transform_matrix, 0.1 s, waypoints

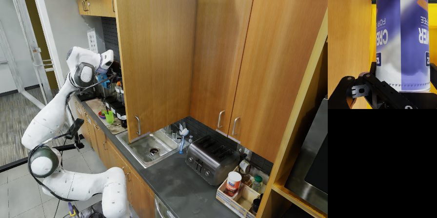R 311 267 768, 89 -12 -44, 13 99 -1, 76. Camera -208 -630 1096, 55 69 -46, 78 -62 0
matrix: -0.436 0.126 0.891 0.311 0.045 0.992 -0.118 0.267 -0.899 -0.012 -0.438 0.768; gripper: 0.076

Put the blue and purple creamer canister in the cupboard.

matrix: -0.428 0.179 0.886 0.378 0.075 0.984 -0.163 0.278 -0.901 -0.004 -0.435 0.766; gripper: 0.036
